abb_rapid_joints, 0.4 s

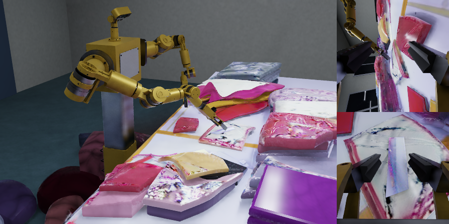R joints -32 108 45 -34 24 45 7, 525 209 73, 45 54 -71, 77 -64 0, 57. L joints 52 -9 27 -91 152 75 -104, 234 435 126, 36 -90 -24, -10 22 -97, 70. Camera 903 -1735 877, -32 88 -34, 94 35 0
T_ROB_R: MoveAbsJ [-31.6,108.4,45.1,-33.5,23.5,45.3,6.6], vmax, fine, tool0;
T_ROB_R: g_MoveTo 56.7;
T_ROB_L: MoveAbsJ [51.6,-9.4,27.3,-90.6,151.9,74.9,-103.9], vmax, fine, tool0;
T_ROB_L: g_MoveTo 69.6;

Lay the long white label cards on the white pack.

T_ROB_R: MoveAbsJ [-31.4,98.4,38.1,-65.4,25.5,67.1,19.8], vmax, fine, tool0;
T_ROB_R: g_MoveTo 58.4;
T_ROB_L: g_MoveTo 70.1;
